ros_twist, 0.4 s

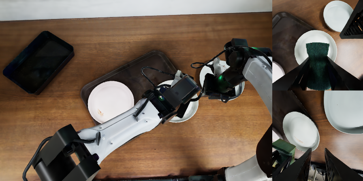R 305 -235 103, -6 24 -97, -19 -96 -22, 32. L 289 -120 115, 39 -33 -86, -51 -85 10, 40. Camera 69 26 789, 36 -1 -93, -4 -100 -1

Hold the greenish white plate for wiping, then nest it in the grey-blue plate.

right_twist: {linear: {x: -0.002, y: 0.003, z: -0.027}, angular: {x: 0.00, y: 0.00, z: 0.00}}
right_gripper: {position: 0.032}
left_twist: {linear: {x: 0.000, y: 0.000, z: 0.000}, angular: {x: 0.00, y: 0.00, z: 0.00}}
left_gripper: {position: 0.036}
